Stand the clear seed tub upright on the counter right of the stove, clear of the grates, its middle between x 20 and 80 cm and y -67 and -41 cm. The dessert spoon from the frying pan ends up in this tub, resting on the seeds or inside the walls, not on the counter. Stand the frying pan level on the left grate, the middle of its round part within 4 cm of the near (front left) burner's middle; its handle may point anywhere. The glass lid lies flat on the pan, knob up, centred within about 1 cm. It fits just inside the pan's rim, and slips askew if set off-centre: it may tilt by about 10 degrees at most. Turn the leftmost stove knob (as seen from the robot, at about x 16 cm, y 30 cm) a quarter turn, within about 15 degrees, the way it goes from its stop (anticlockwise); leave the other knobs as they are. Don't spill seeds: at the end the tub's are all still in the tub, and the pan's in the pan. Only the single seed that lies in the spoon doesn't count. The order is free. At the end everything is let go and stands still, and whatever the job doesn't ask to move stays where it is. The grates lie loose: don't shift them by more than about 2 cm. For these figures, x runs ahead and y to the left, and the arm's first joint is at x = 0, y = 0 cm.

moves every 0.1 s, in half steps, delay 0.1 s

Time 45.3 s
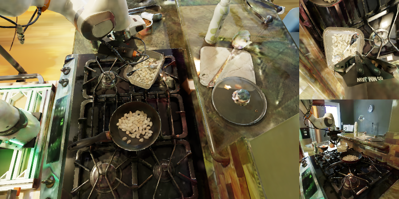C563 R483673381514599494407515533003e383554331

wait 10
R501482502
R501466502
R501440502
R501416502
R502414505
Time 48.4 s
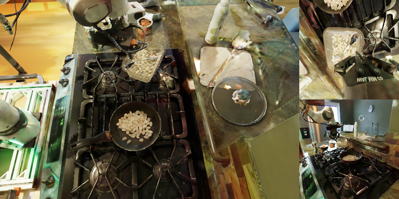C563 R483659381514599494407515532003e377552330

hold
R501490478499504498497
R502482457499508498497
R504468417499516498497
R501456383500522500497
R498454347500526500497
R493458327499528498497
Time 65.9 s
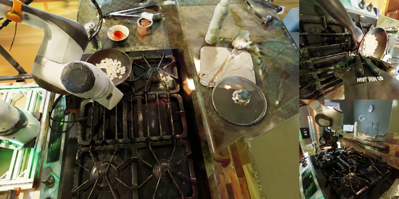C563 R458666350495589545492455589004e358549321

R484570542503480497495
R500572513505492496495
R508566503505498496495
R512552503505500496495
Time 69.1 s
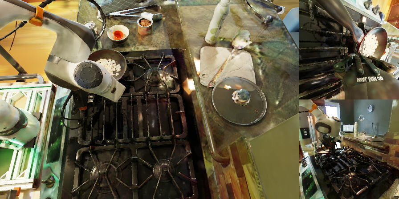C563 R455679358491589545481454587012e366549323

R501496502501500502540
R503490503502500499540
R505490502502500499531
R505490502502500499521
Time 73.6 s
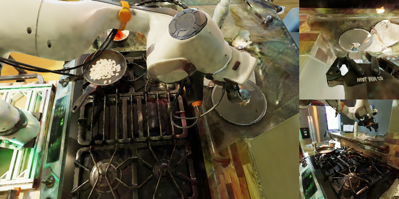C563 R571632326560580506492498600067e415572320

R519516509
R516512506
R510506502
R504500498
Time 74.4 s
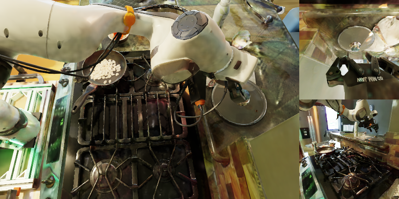C563 R574634327562579504493500600067e418575321

R494500501
R494500501
R494500501
R494500501
R494500501
R494500501
R494500501
R494500501
R494502501
R494502501
R496502500
hold
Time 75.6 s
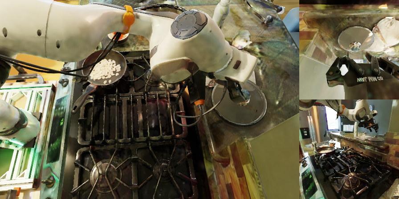C563 R574634327561579504493500600067e417574321

R512518501500500504500
R524536504501500506500
R540556506500500509500
R557568509500500509500
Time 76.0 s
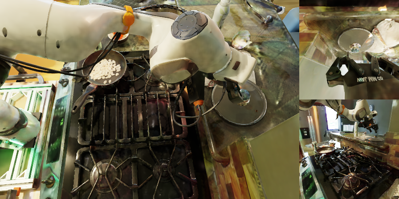C563 R573636327560580504493500600067e418575321

R566568509500500509500
R567562511499500507500
R557542509
R545522508
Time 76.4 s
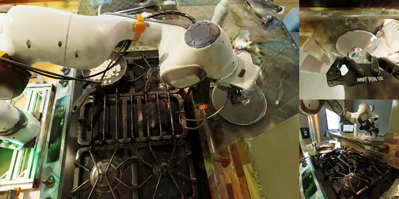C563 R578645328555583504493500600067e424582321

R533508505
R524502504
R520500504
R518502505
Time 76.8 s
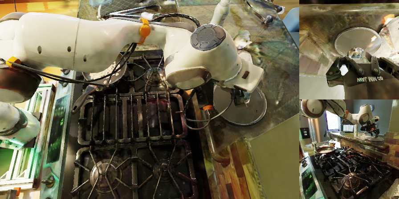C563 R580647328555583504493500600067e427586322

R518502505
R517496503
R513490500
R508488498
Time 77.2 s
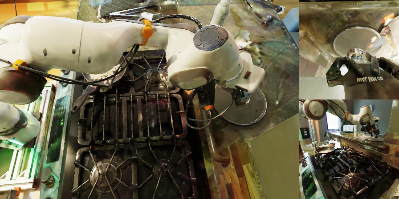C563 R582648329555584504493500600067e428589322

R503488497
R499494498
R497498497
R495502498
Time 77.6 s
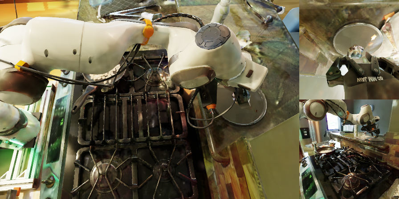C563 R583647329555583504493500600067e429590322

R495502498
R495502498
R496502500
R496502500
R496502500
R496502500
R496500500
hold
R498498501
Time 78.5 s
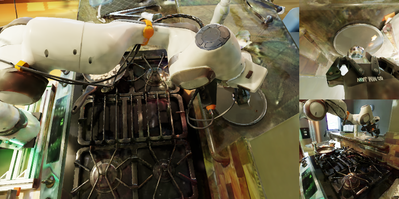C563 R583647328555583503493500600067e429590322

R498496501
R498496501
R498496501500500500460
R497496499500500500460
R497498499500500500460
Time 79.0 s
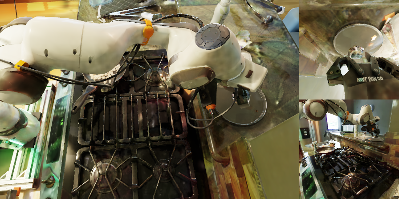C563 R583647328555583503493500600058e428589322

R497500499500500500460
R499502503502500499460
R499502503502500499460
R501502502502500499460
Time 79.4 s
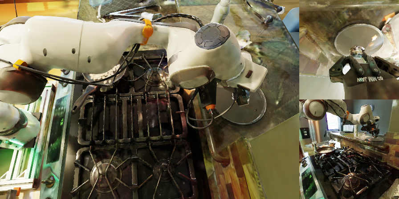C563 R582647328555583503493501600044e428589322

hold
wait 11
R496478502
R490456502500502500490
R455436516500506500490
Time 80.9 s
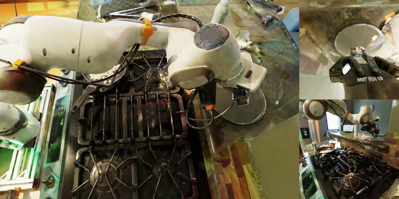C563 R582647328555583503493500600044e427588322

R418418527500510500490
R370422544498510501490
R333434554496512500490
R307454553494514501490
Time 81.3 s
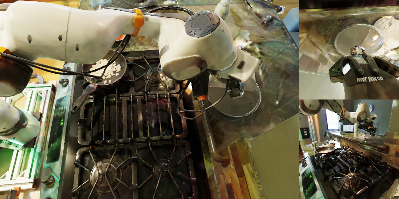C563 R575641335555583504497497600044e421579324

R292470549494514501490
R287484544494514501490
R289488539495514498490
R296490539496514495490
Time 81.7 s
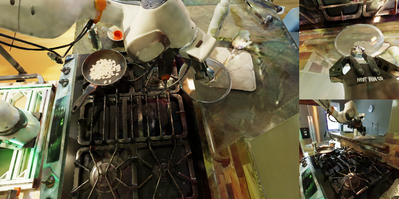C563 R549641347554584499503499600044e402562327

R303492540498514495490
R310494541498512495490
R317496542499512494490
R324498543499512494490
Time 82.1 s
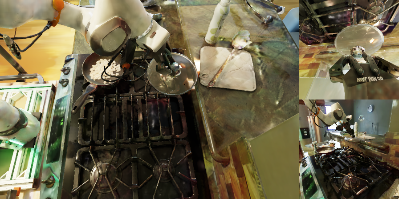C563 R520645356553585495510500600044e382553326

R330500547498512492490
R335500547498512492490
R338500545498514492490
R343498541497514493490
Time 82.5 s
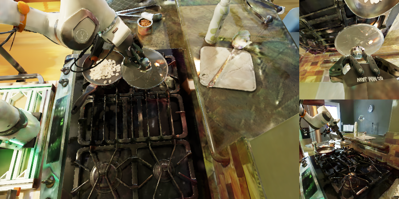C563 R494652367552585493514499599044e366549324

R346496538494516492490
R368488529493514490490
R388482525495512489490
R429472513495510489490
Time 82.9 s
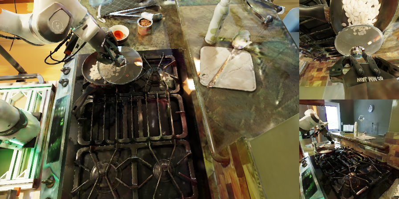C563 R468659376550586490520500598044e353549322

R458466504497508488490
R489460496498508490490
R506456495498506490490
R517456494497504493490
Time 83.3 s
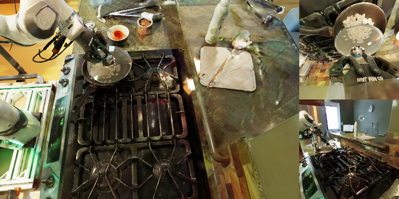C563 R458661378551585488522500597044e347550321

R518456496497504493490
R519456498497504493490
R519456498497504493490
R518460501498502492490
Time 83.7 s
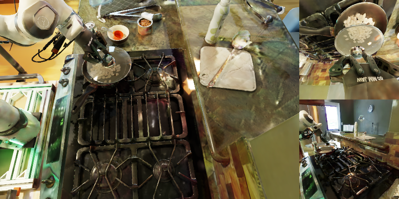C563 R459659377552585487523500597044e346550320

R514470502
R510484502
R504496500
R504504498
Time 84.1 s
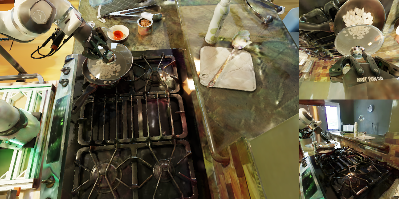C563 R460654378554583487524500597044e344550319

R502506499
R502506499
R502506499
R501506502
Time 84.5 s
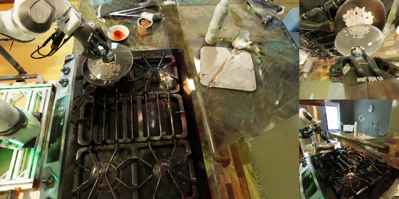C563 R461654377555583486524500597044e344550319

R501506502
R499506503
R501502502
R502500504
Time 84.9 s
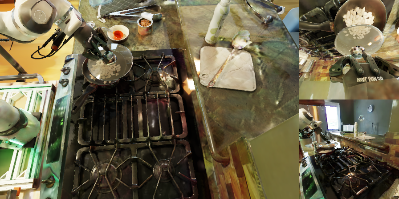C563 R461655377554583486524500597044e344550319

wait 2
R484506507
R465516514
R448528517
R437538516
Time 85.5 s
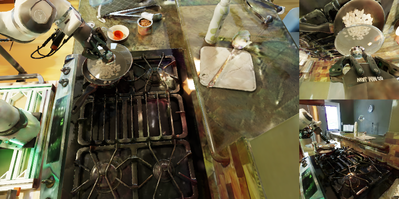C563 R459656379554583487524500597044e344550319

R449546508
R465548501
R480540496
R491536495
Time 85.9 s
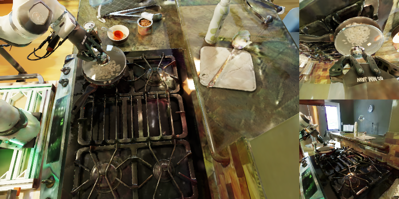C563 R452662381554583486524500597044e344550320

R498530495
R500526496
R500518496
R500512496
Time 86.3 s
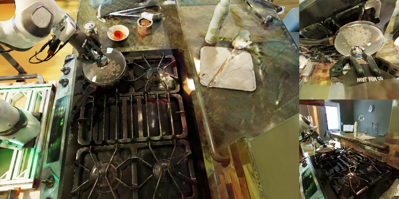C563 R451666381554583486524500597044e346550322

R500508496
R500504496
R498504496
R498504496
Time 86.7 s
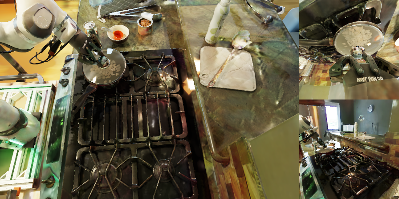C563 R451667381554583486524500597044e346550322

R498504496
R498502495
R498500496
R498498496
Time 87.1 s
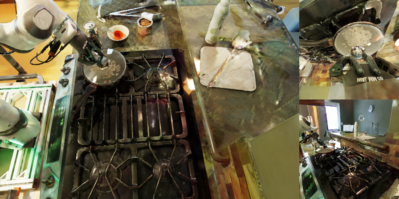C563 R451668381554583487524500597044e346550323

R498498496
R498498496
R498498496
R498498496
R498498496
hold
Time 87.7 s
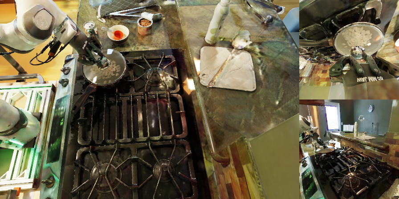C563 R451668381554583487524500597044e346550323

hold
hold
hold
hold
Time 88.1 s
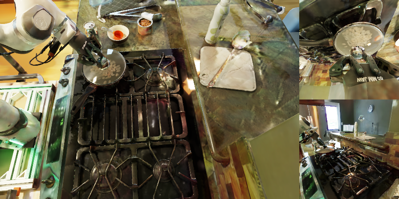C563 R451667380554583487524500597044e345550323

hold
R499500498
R496502495
R496502495
R496502495
R497502497
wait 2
R500502500501500502514
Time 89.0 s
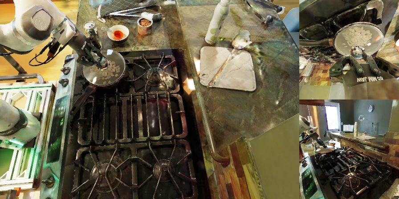C563 R451667380554583486524500597044e344550322

R500502500501500502512
R501502502501500502512
R500502500501500502505
R498506501
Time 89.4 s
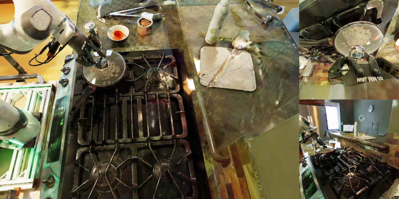C563 R451667380555582487524500597056e344550322

R498508501
R496508502
R496508502
R497508503
R497506503
R498504505
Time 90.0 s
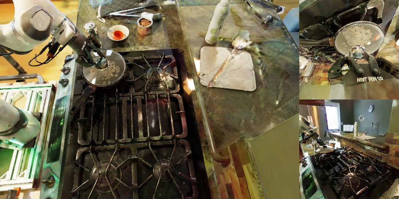C563 R451667379555583486524500597055e344550322

R500504504
R500502504
R490484507
R480466509
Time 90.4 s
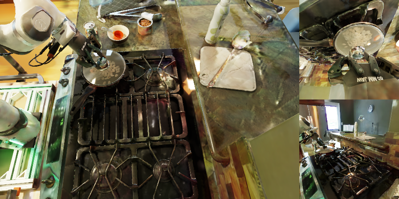C563 R450668380554583487524500597055e344550322

R451444514499498503500
R429424513497496503500
R392436519498488514500
R362454521498480525500
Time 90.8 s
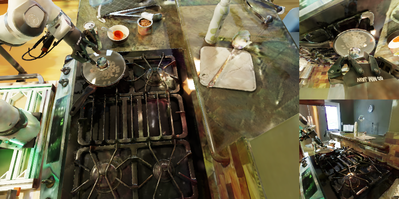C563 R444663384549586489522499598055e341551317

R344480519500474533500
R337496518500472538500
R341516518501470541500
R344530519500468544500
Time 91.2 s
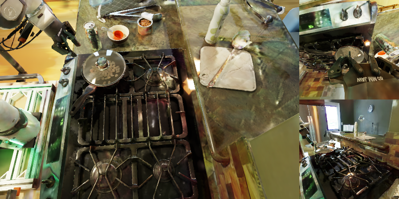C563 R421660391534594497508500600055e336554304

R363552514499474536500
R382568510497480528500
R407588503497488517500
R426602505497494508500
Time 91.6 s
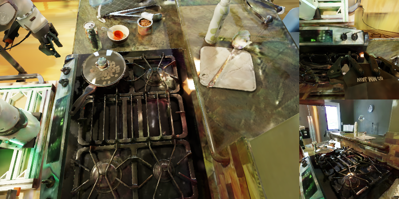C563 R400668395516599502494499600055e340554298

R447608504
R458610504
R469592505497506499500
R479572503497506499500
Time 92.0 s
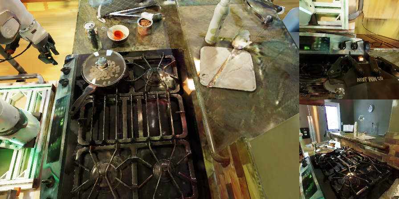C563 R391682396513599502490499600055e344552304

R492544502497506499500
R503522501498506496500
R506508499498504496500
R506500499498504495500
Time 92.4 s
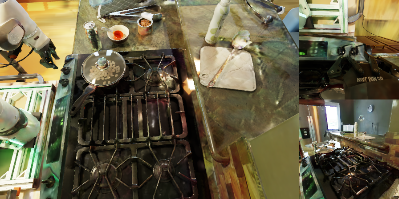C563 R389690396511599502491499600055e348550312

R506498499498504495500
R506498499498504495500
R506498499498504495500
R506498499
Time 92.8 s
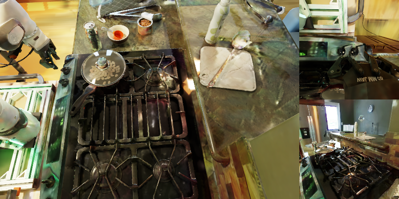C563 R389690396512599501492500600055e348550313

R506498499
R504498498
hold
hold
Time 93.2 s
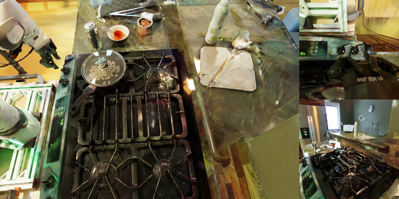C563 R389690396514599501493500600055e347550313

hold
hold
R501506497
R502512499
R504518500
